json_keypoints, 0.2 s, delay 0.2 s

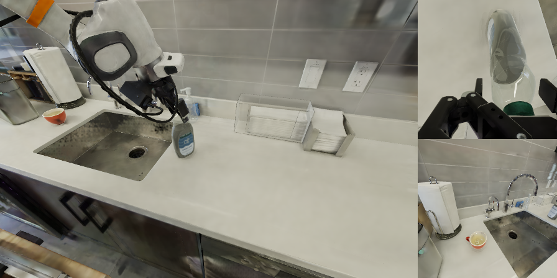R 539 -321 178, 29 -18 -94, 52 86 0, 70. Camera 71 -579 482, 75 24 -61, 30 -95 -2
{"arm": {"points": [504.5, -300.0, 291.3, 516.2, -359.7, 178.4, 562.8, -282.5, 178.4]}}

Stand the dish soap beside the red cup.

{"arm": {"points": [509.6, -302.1, 286.6, 531.8, -344.4, 173.8, 557.4, -301.9, 173.7]}}
